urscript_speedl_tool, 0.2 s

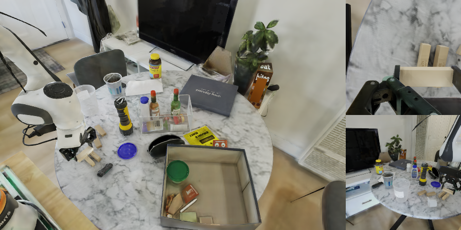R -356 676 449, -12 99 5, 54 2 84, 72. Camera 743, 1 71 71, 100 -2 0

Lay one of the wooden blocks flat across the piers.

speedl(in_tool([-0.003, 0.012, 0.043, -0.03, 0.03, 0.07]), a=5)
rq_move(163)
